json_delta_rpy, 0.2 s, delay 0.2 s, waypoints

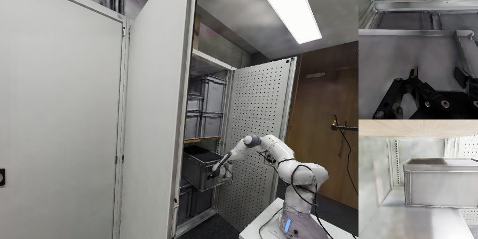R 714 -122 136, 60 -2 -80, 2 100 -1, 70. Camera -156 972 854, 81 -58 -8, -57 -82 9

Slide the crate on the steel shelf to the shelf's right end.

{"arm": {"position": {"x": 41.3, "y": -12.1, "z": 16.7}, "rotation": {"roll": 0.4, "pitch": -2.7, "yaw": 0.9}}}
